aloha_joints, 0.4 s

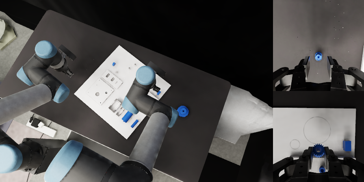R joints -186 -71 116 -145 -92 10, 570 -181 77, 17 -5 -98, -28 -96 0, 19. L joints -195 -78 126 -138 -90 2, 471 259 53, 0 0 -100, -30 -96 0, 30. Camera 269 -231 1130, 22 9 -97, 39 -92 0
[-3.411, -1.358, 2.197, -2.408, -1.572, 0.031, 0.35, -3.240, -1.235, 2.016, -2.527, -1.606, 0.182, 0.23]

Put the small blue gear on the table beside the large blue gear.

[-3.411, -1.358, 2.197, -2.407, -1.572, 0.031, 0.35, -3.323, -1.194, 1.845, -2.135, -1.564, 0.095, 0.00]
